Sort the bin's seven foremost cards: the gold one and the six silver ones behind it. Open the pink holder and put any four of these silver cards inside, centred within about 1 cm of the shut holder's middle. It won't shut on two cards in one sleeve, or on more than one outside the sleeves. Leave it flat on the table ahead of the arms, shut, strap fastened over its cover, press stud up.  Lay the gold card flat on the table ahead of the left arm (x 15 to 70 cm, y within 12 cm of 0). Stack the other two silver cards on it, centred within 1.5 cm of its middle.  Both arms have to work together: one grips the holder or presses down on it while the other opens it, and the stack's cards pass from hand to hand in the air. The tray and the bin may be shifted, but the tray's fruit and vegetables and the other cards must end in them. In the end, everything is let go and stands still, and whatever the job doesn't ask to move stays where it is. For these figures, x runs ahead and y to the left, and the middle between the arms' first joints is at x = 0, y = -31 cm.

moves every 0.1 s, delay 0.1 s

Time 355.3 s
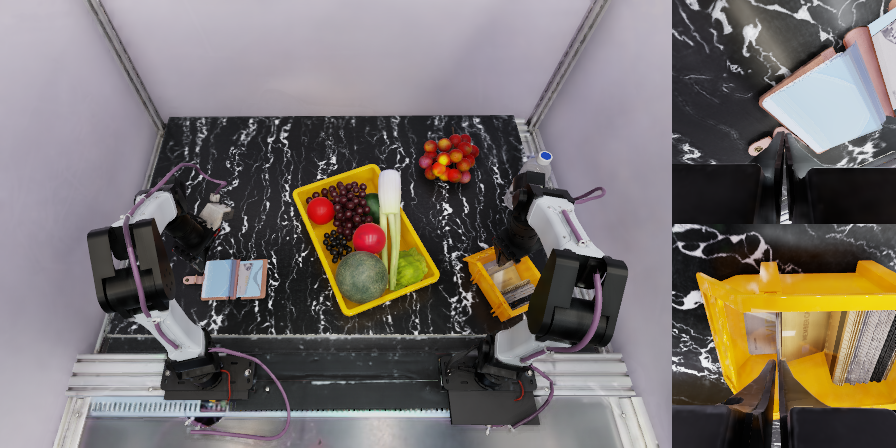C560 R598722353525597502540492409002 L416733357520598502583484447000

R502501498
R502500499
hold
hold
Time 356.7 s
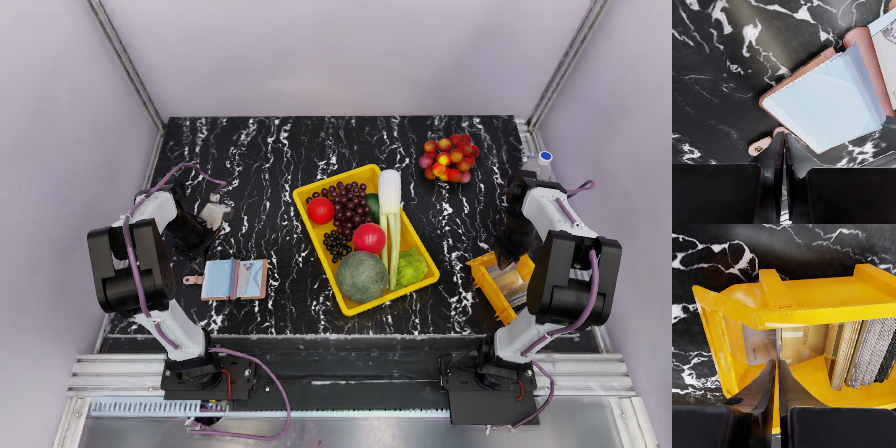C560 R600725353530595489540477411002 L416733357520598502583484447000

R497502505482501490499
R499500501486502492499
R501498497491502493499
R502496493497502496499
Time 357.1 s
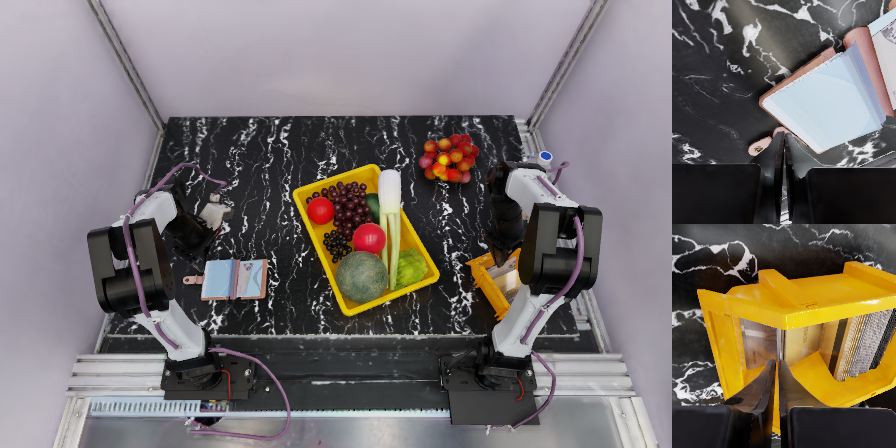C560 R599725354537589474540459418002 L416733357520598502583484447000

R503493491500502499499
R504492489505502501499
R505490486509502503499
R504488487514501504499
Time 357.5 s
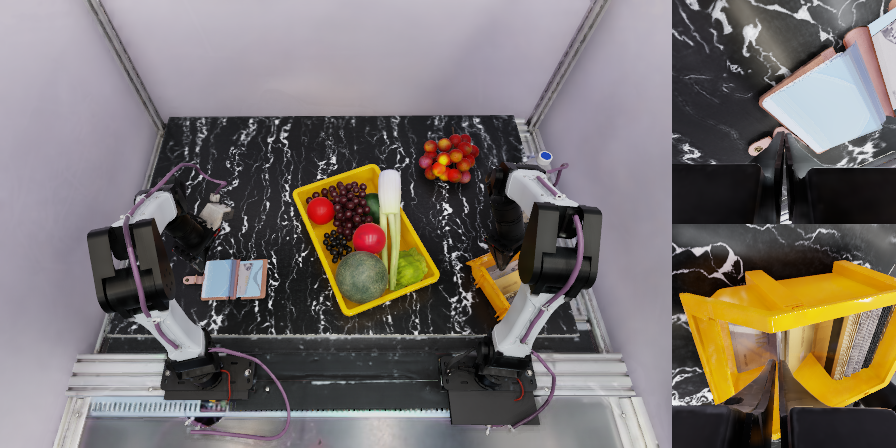C560 R601725350538588471538457418002 L416733357520598502583484447000

R502488495518500506499
R500491499520500507499
R499494501520499509499
R498496502520499510499
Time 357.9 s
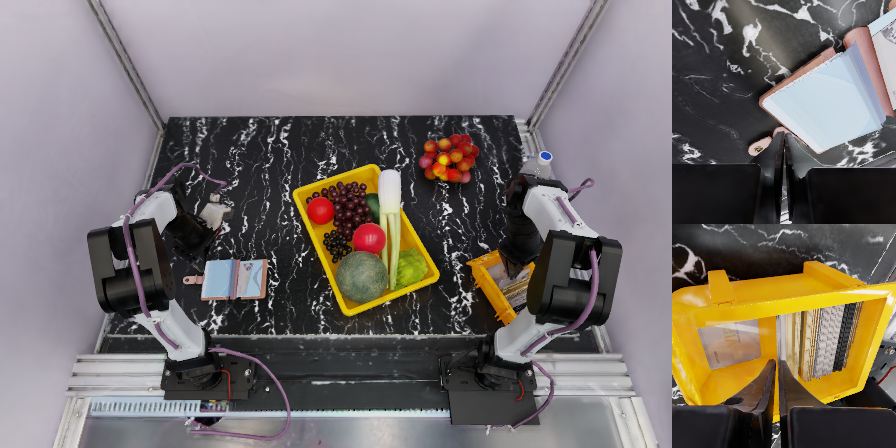C560 R603721345536591480537467413002 L416733357520598502583484447000

R498496502520498510499
R499496500520498509499
R499497499519497509499
R498497499518497509499
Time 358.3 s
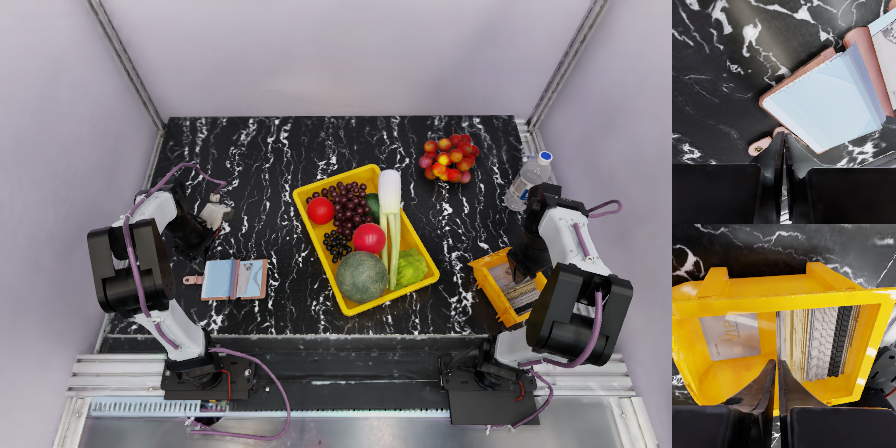C560 R605720341530595495537483409002 L416733357520598502583484447000

R498498500518496509499
R497498501517496509499
R497499501517496508499
R496498503515495507499
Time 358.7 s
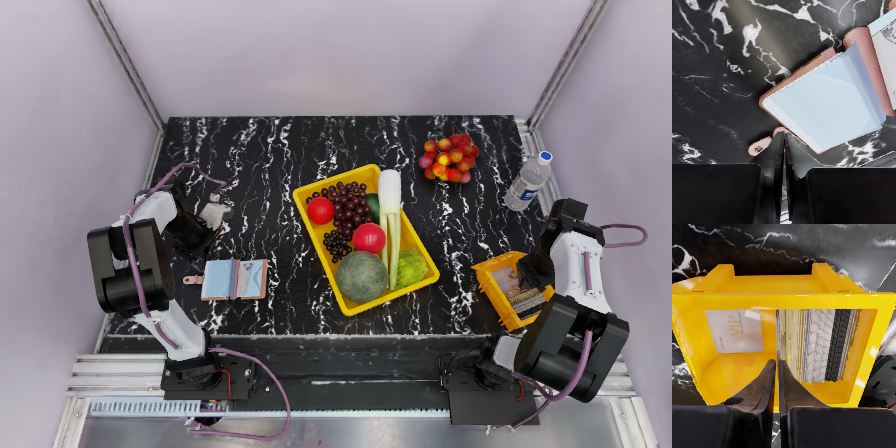C560 R607720337524597507537497407002 L416733357520598502583484447000

R496499505513495506499
R496498506511495505499
R497499506511495505499
R497499507509496504499
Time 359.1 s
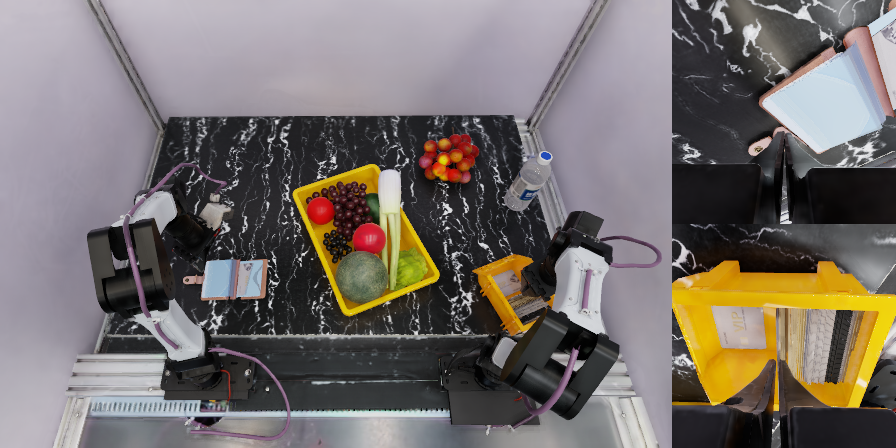C560 R607720335520597514537505407002 L416733357520598502583484447000

R496498509508496503499
R496498511507496502499
R495498511507497502499
R496498511507497502499
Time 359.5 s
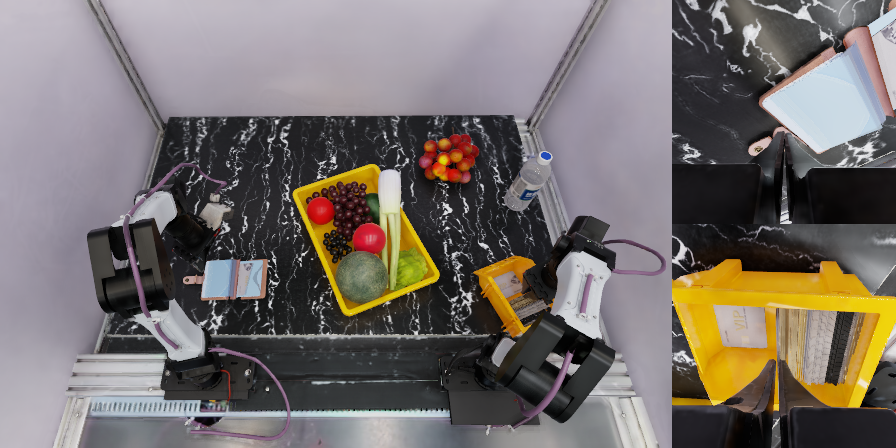C560 R607720334519597516538508408002 L416733357520598502583484447000

R496498512507497502499
R497498512506498502499
R499497511506499501499
R500498509505500500499
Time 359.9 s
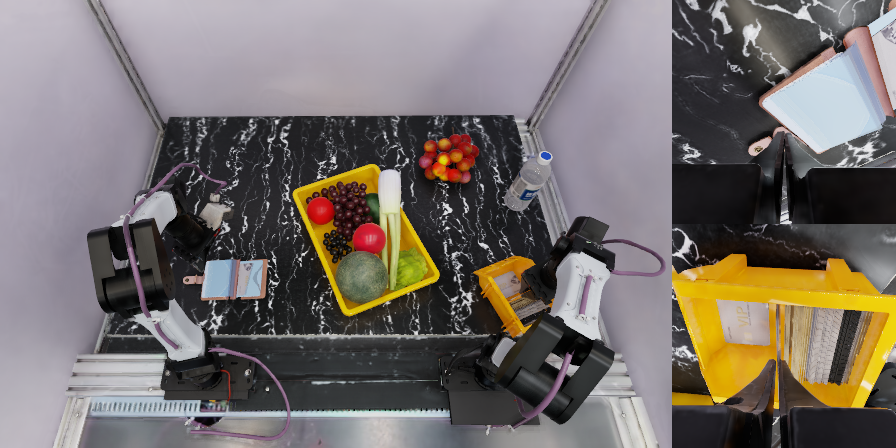C560 R606720334516597518540510409002 L416733357520598502583484447000

R501498507503500500499
R501499504
hold
hold
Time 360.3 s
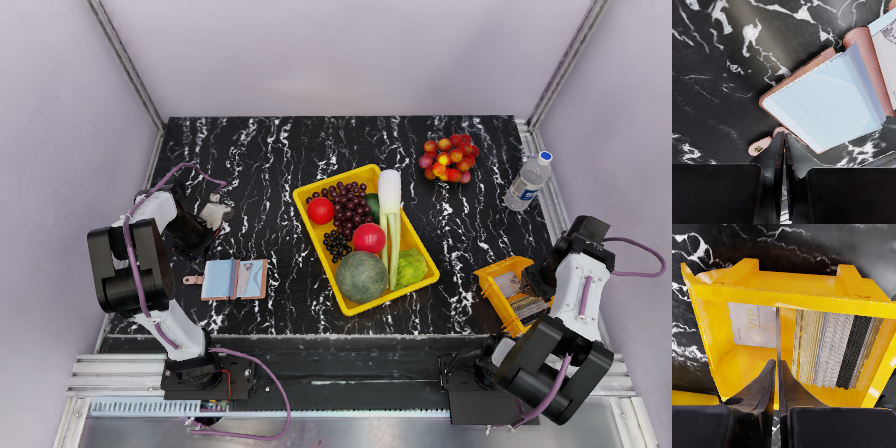C560 R607719336517596522541513410002 L416733357520598502583484447000

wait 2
R501500497
R502500494500502500499
R503501491
R504501489500503500499
R503501488
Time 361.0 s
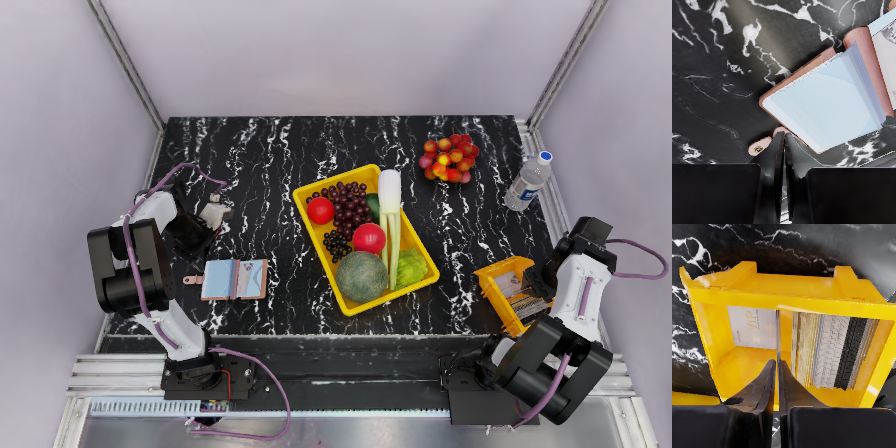C560 R607719336517596522538514409002 L416733357520598502583484447000

R502501489
R502501489
R502501488
R502501488
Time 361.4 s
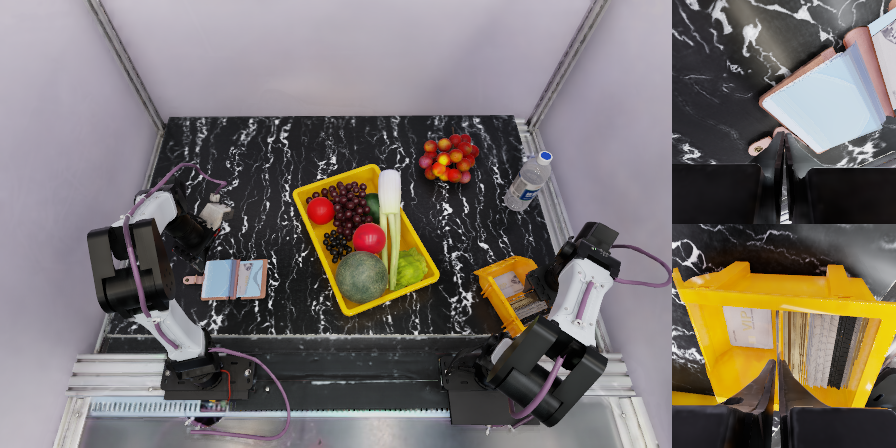C560 R608719334516596523537515408002 L416733357520598502583484447000

R502501488
R501501489497498499499
R501502490497498499499
R499501494497498499499
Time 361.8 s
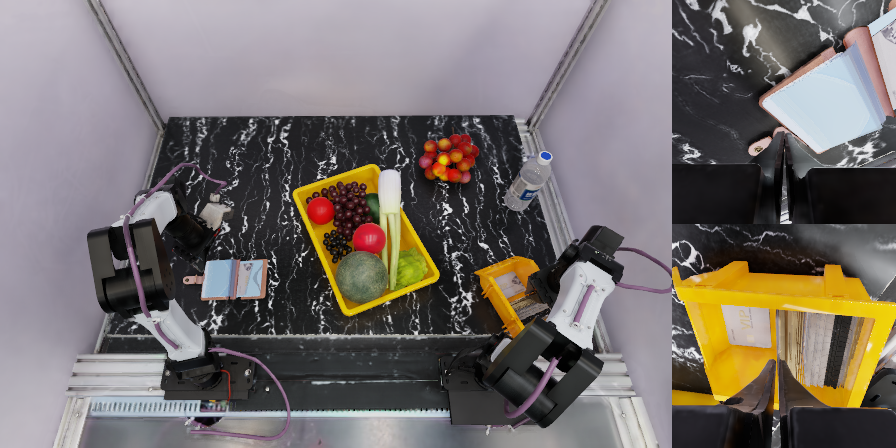C560 R609719333516596524537517409002 L416733357520598502583484447000

R497501498497499499499
R496499502496499499499
R495496505495499499499
R494491509494500498499
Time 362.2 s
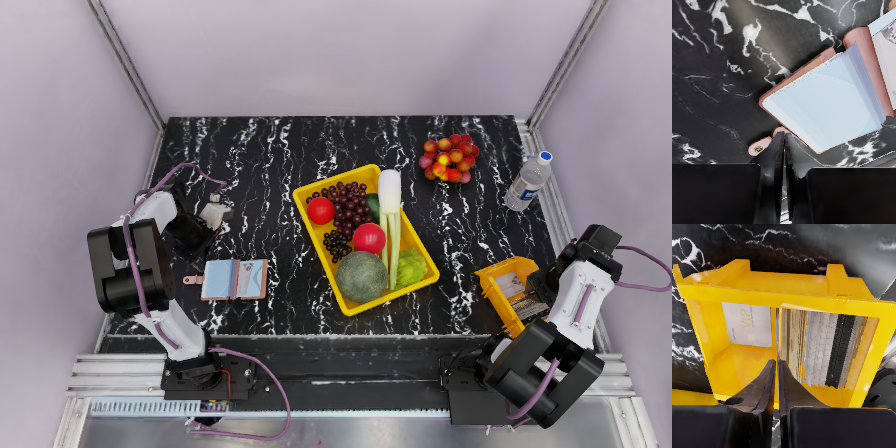C560 R608719334516596524539516409002 L416733357520598502583484447000

R496485513493502497499
R498481514494503496499
R499482511494504496499
R501488503494505496499
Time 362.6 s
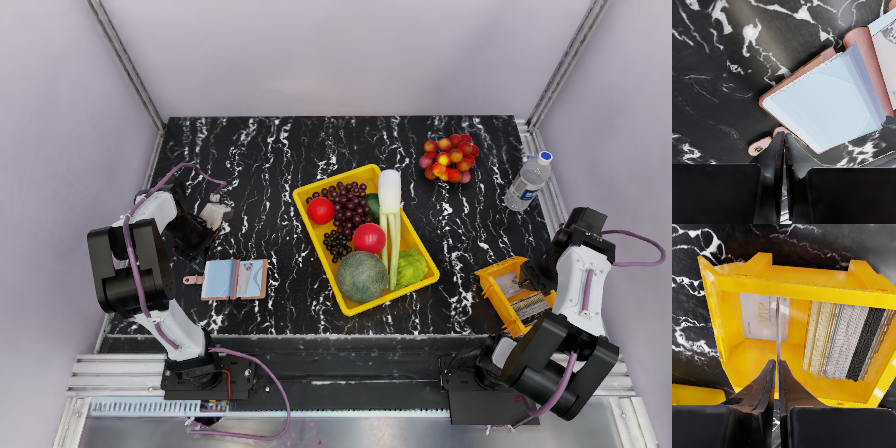C560 R605717339516597520541512410002 L416733357520598502583484447000

R502492497495504497499
R503495495496504498499
R503496495497503498499
R503495496497502498499
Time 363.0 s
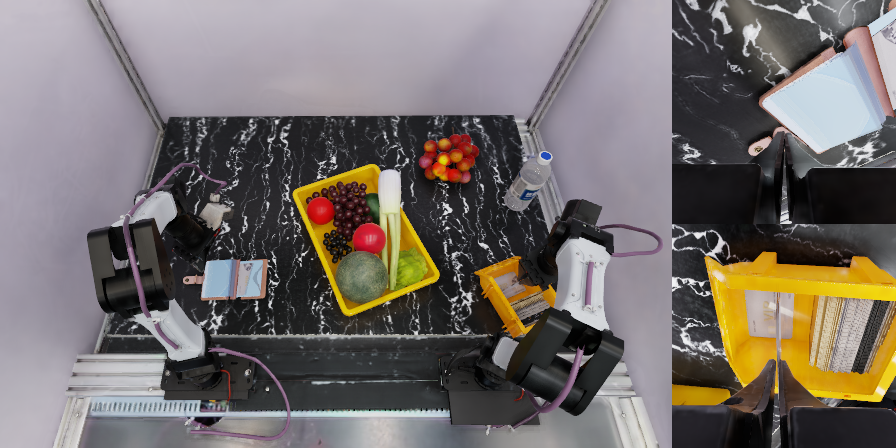C560 R605715340517597518539510409002 L416733357520598502583484447000

R504495497497502498499
R503496497498501498499
R502497499
hold
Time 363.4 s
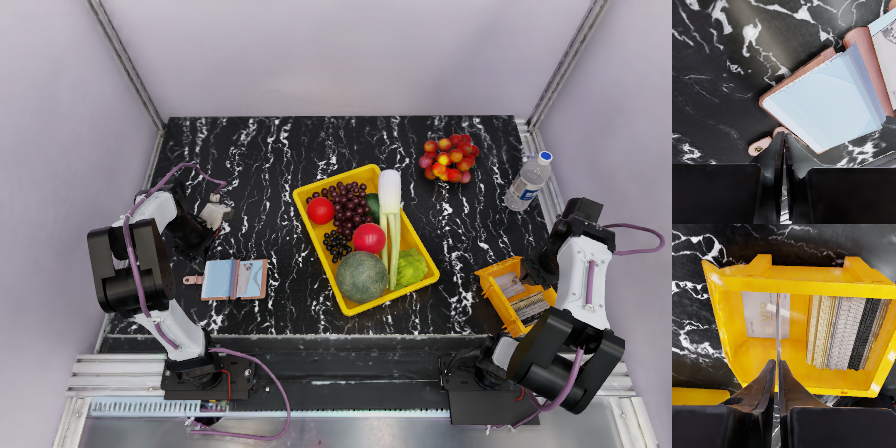C560 R606714339519597516538507408002 L416733357520598502583484447000

hold
hold
hold
hold
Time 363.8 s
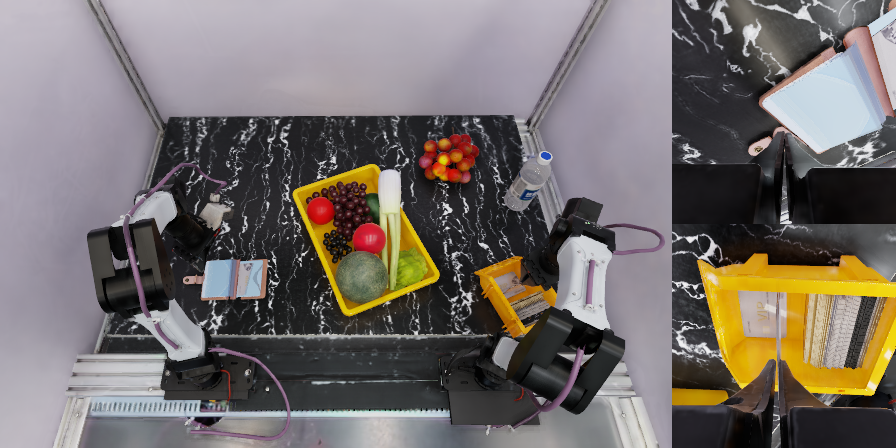C560 R606714339519597515538506408002 L416733357520598502583484447000

R498493502499500499499 L500501501
R497485504497500498499 L501502502
R496475505497500499499 L500501502
R496470503497500499499 L500501502
R497467495504501503499 L500501502
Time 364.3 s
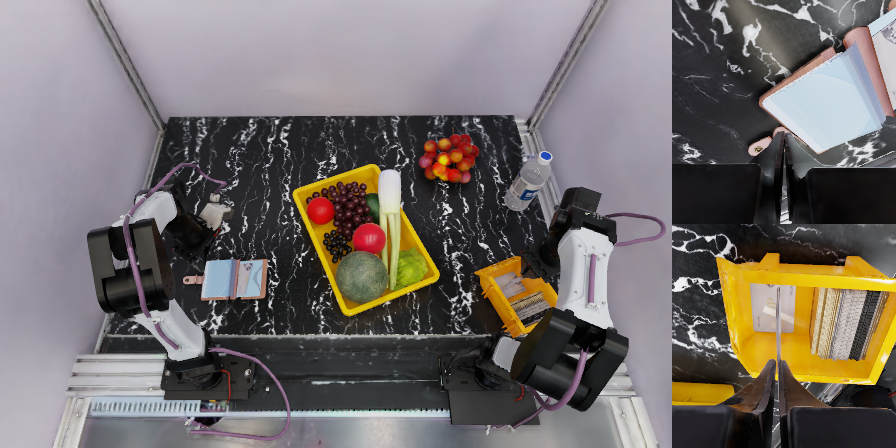C560 R605708342521597515540506408002 L416733357520598502583484447000

R497465490510500507499 L500501502
R489468492515495510499 L500501502
R480468497518489511499 L500501502
R467478508514481510499 L500501502
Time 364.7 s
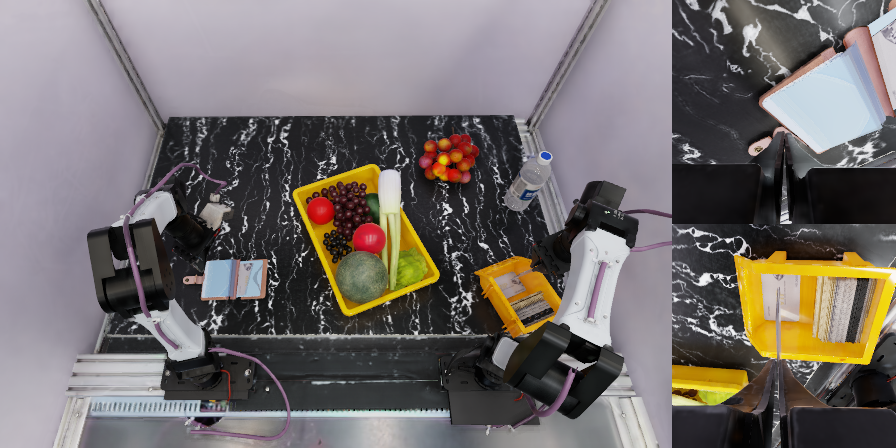C560 R605696340519595526538517409002 L416733357520598502583484447000

R461488514510478508499 L500501502
R460495517507477507499 L500503502
R458497519506477506499 L499505502
R461497519506480505499 L500507502
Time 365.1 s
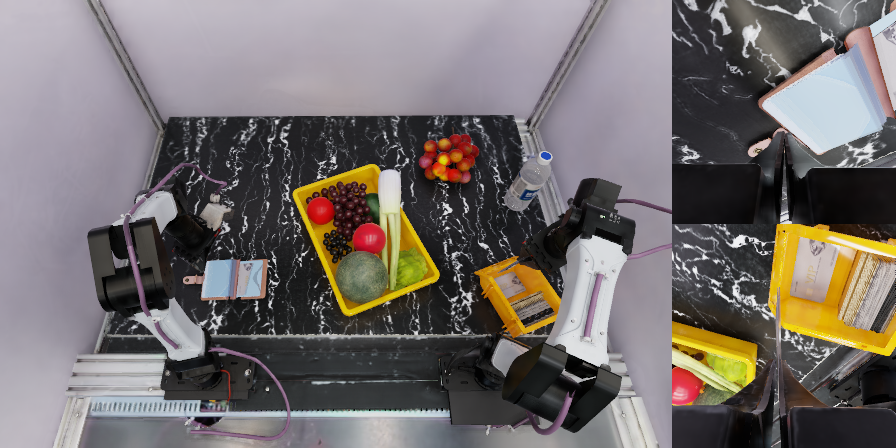C560 R596694343508594534552525418002 L416733357520598502583484447000

R462497520506481505499 L500509501
R463497522506482505499 L500510499
R464497525507483505499 L501511497
R453495531508481506499 L501512495
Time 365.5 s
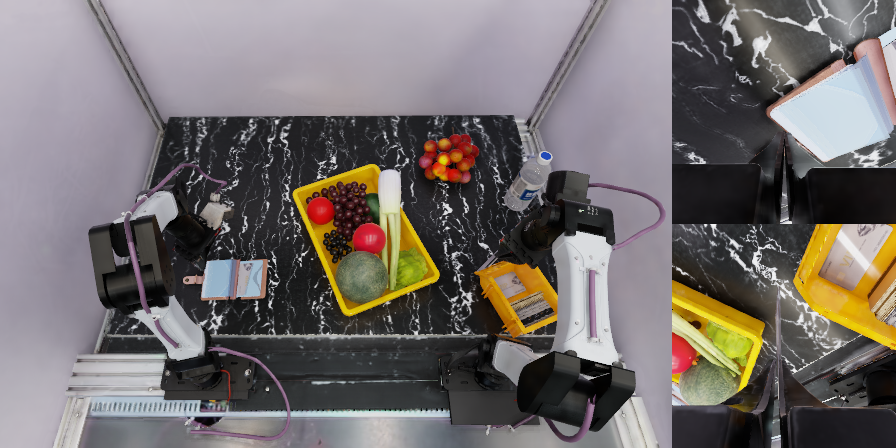C560 R583694347498593536568528433002 L416735359519598504583485447000

R442494537509478508499 L502513493
R432492542510478509499 L502511493
R429492544510479511499 L502508493
R429491544510483511499 L501505494
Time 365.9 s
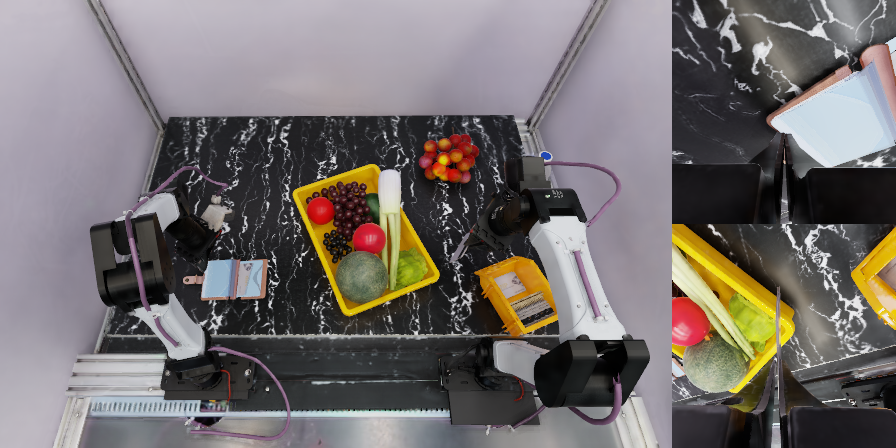C560 R568694354487592537580532450002 L416737358520598503583485447000

R428490544509485512499 L501504494
R427490543509487513499 L502504493
R426490541508489513499 L502504493
R426493535508490513499 L501504494
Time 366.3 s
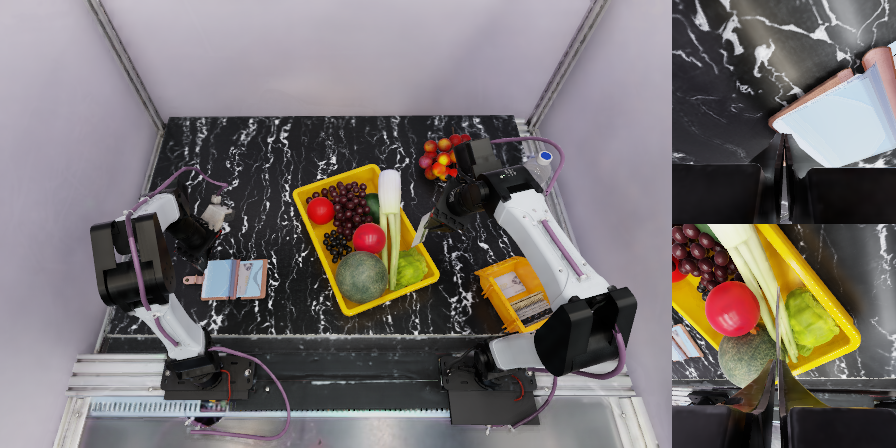C560 R547693365474589537585539466002 L416737358519598503583485447000

R426494530507490513499 L501503495
R425497523507490514499 L501502496
R425498517506490514499 L501502496
R423501510505489515499 L501502496
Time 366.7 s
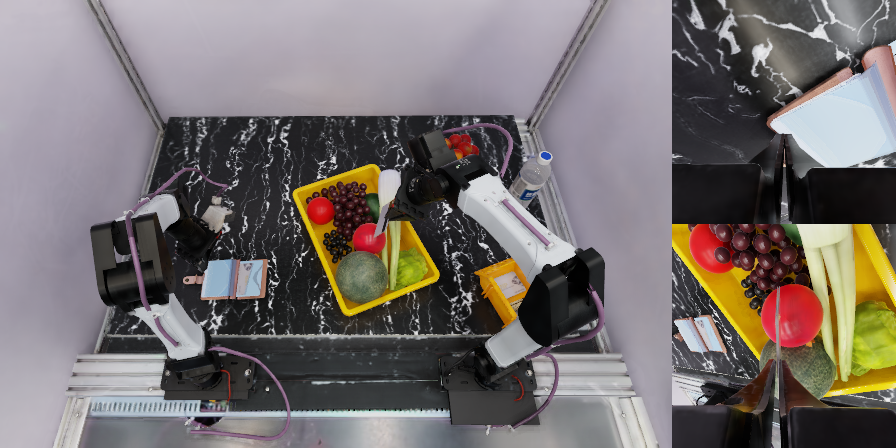C560 R526695371464586537586546476002 L416738358519598503583485447000

R422502504505489515499 L501502496
R422504497505488515499 L501502496
R422506492504488515499 L501502496
R421506489504489516499 L501502496
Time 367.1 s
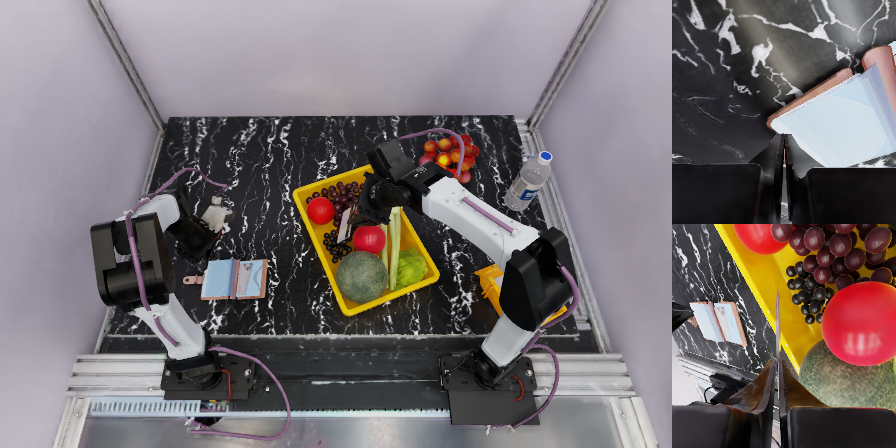C560 R505699369454582533584552487002 L416738358519598503583485447000

R421507488503489516499 L501502496
R420507487503490516499 L501502496
R420506487502490516499 L501502496
R419505487502491517499 L501502496
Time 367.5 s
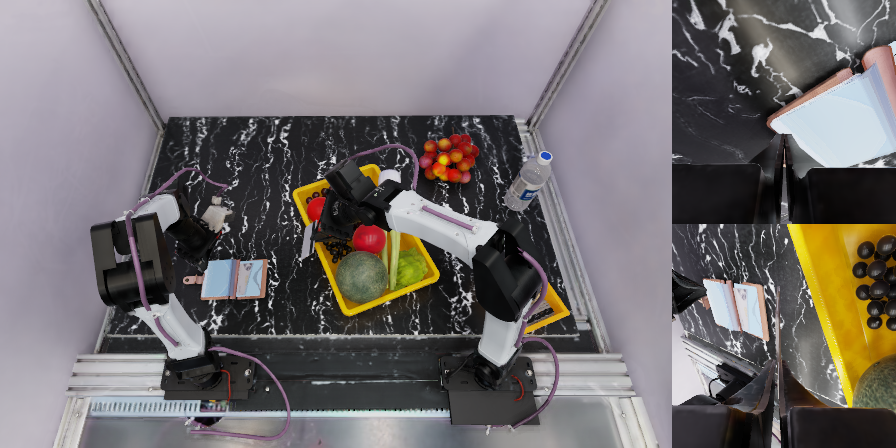C560 R481707362444578527581559496002 L416738358519598503583485447000

R420504486502492517499 L501502496
R421505485501493517499 L501502496
R421504484501493516499 L501502496
R431507487501494516499 L501502496
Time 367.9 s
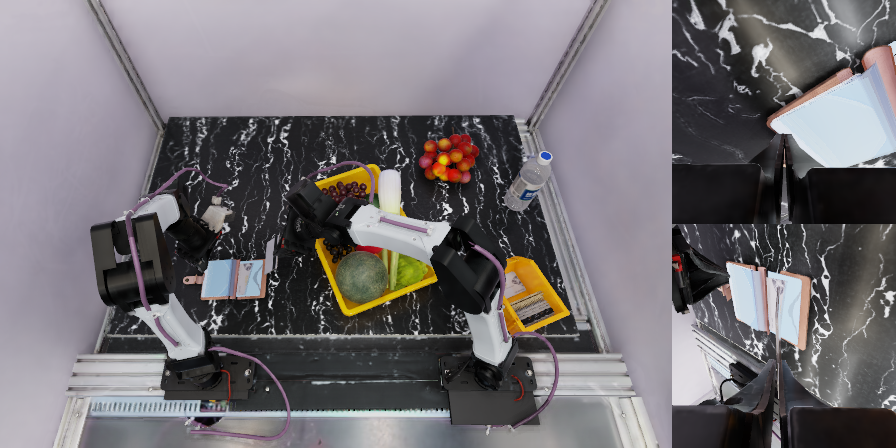C560 R461713357436574522576565501002 L416738358519598503583485447000

R442511491500495516499 L501502496
R460514497500497516499 L501502496
R470513501500498516499 L501502496
R477510503501498517499 L501502496
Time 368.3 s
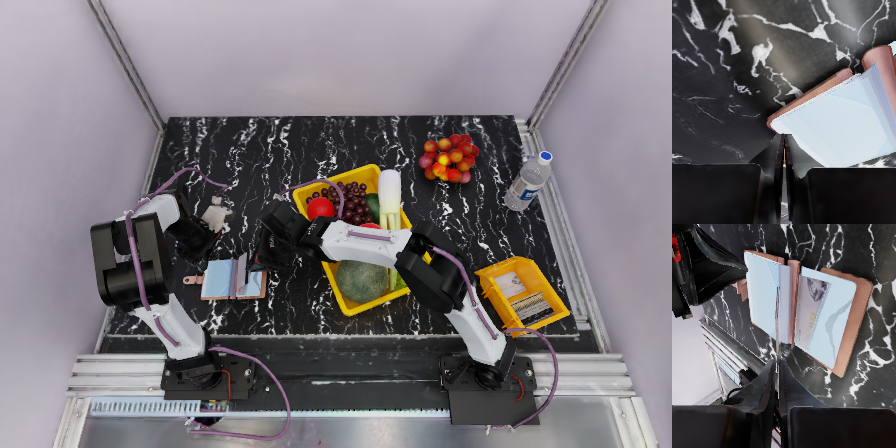C560 R446721352430569519570571503002 L416738358519598503583485447000

R483511501501498516499 L501502496
R488515500500498513499 L501502496
R490516499500497511499 L501502496
R493510499500497509499 L501502496
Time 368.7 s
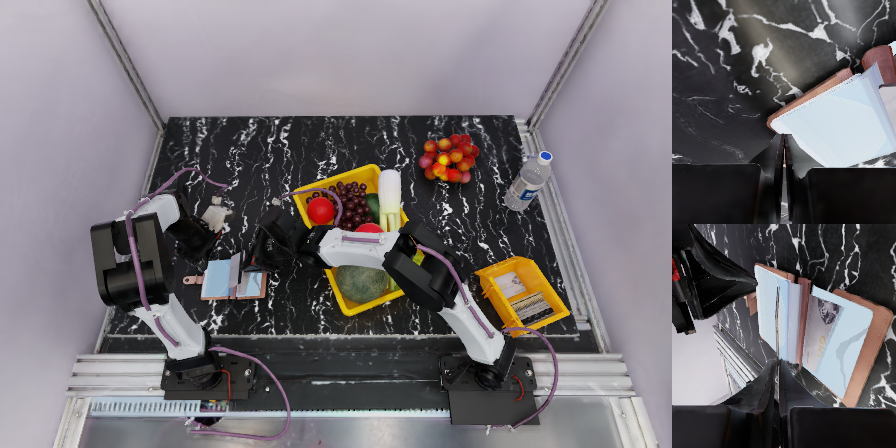C560 R442725353424561521563578503002 L416738358519598503583485447000

R495504498500497507499 L501502496
R497500497500497506499 L501502496
R498500497500497505499 L501502496
R499501497500497505499 L501502496
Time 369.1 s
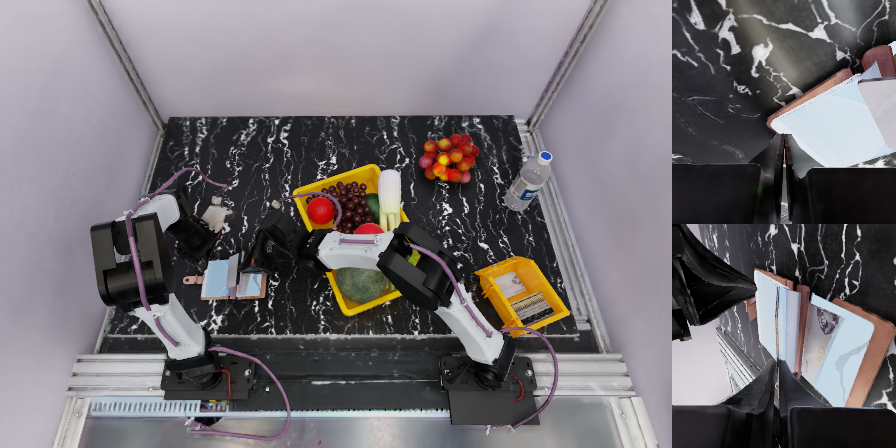C560 R440726354422559521560580503002 L416738358519598503583485447000

R500502497500497504499 L501502496
R500502497500497503499 L501502496
R500500498500498502499 L501502496
L501502496
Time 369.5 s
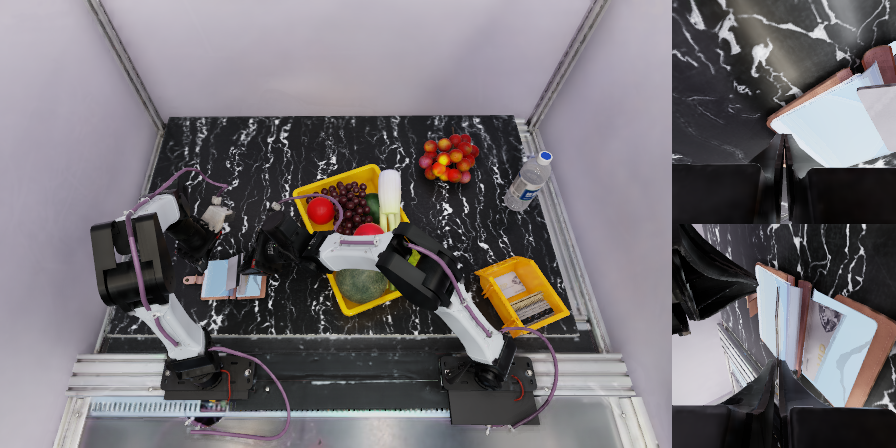C560 R440727353420557519558581504002 L416738358519598503583485447000

L501502496
L501502496
L501502496
R501502501 L501502496
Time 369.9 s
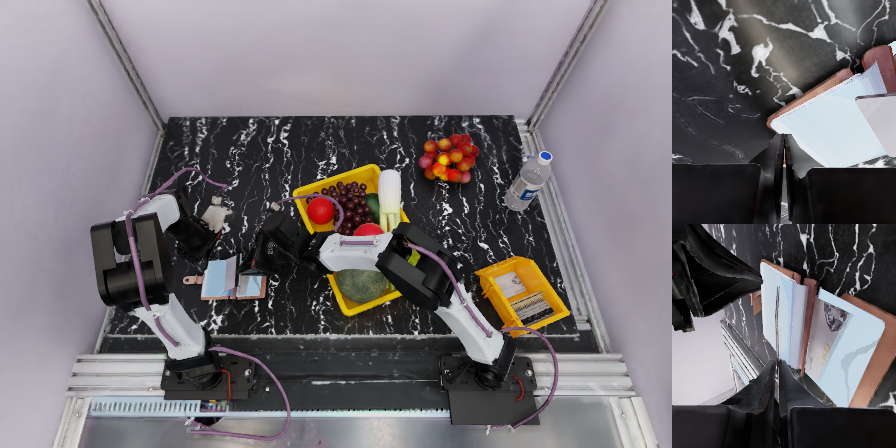C560 R440726352419555518557582504002 L416738358519598503583485447000

R501502500 L501494496
R501502501 L501486496
R501502501 L503475497498500498514
R501502501 L505464499498499497507
R505496501 L511455507498494491519
R509490501 L516451519501489486510
R512484506500501500499 L523451524500484482527
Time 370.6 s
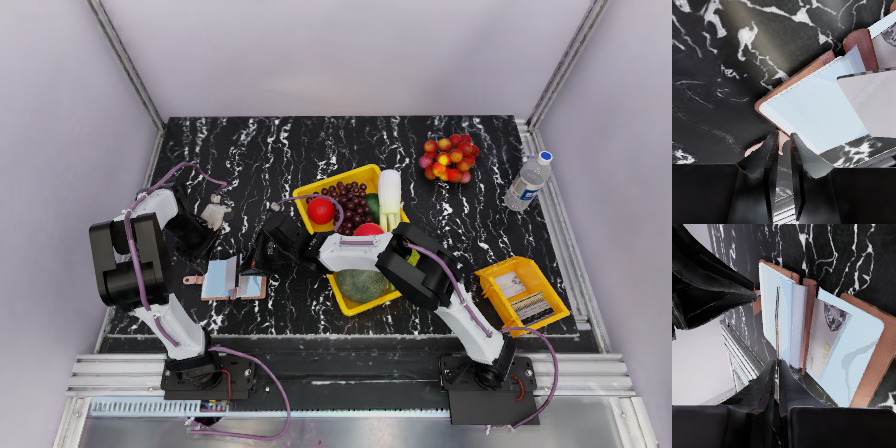C560 R440727352419556518557582504002 L417732357523597499584480449014

R513476512501503501499 L527454522498482479518
R512470524501507501499 L529458519495481477529
R509464534502510502499 L529460518493480476518
R506461539502511503499 L529461517493479476527
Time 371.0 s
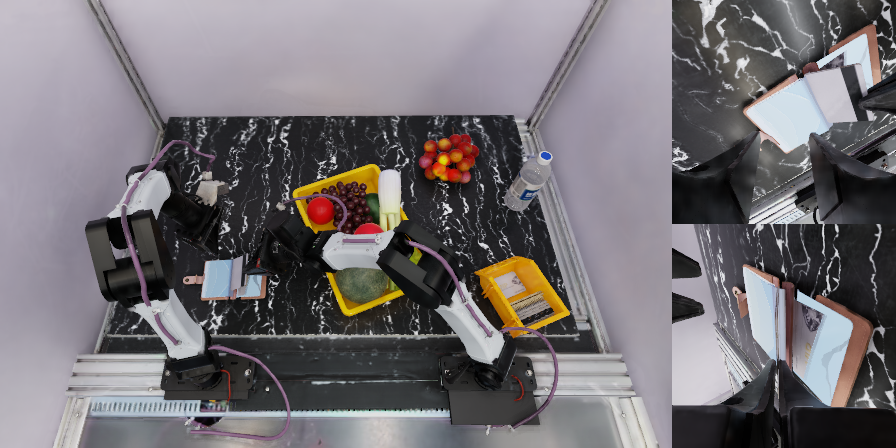C560 R443729354421558519560580501002 L424722365538593503586466462046

R502458542502512504499 L528460518493479476516
R498455542503512505499 L526468515495482480516
R497459540503513505499 L523477512496486484506
R499466534502512503499 L520488508498491489500
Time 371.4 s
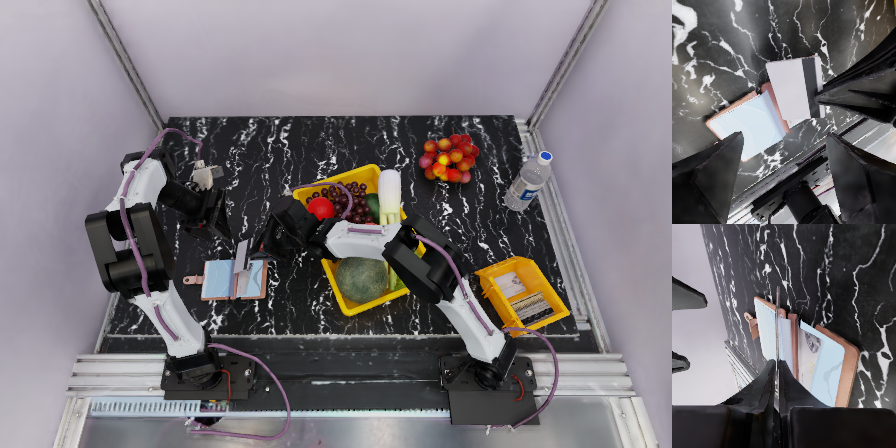C560 R445724364422558525559581497002 L430715369553585505584449480069

R500472531501511502499 L517495506500495492500
R500477528500510502499 L512497505501497495500
R501480527500509501499 L509497505502499496500
R501485521500507501499 L507494507503499497500
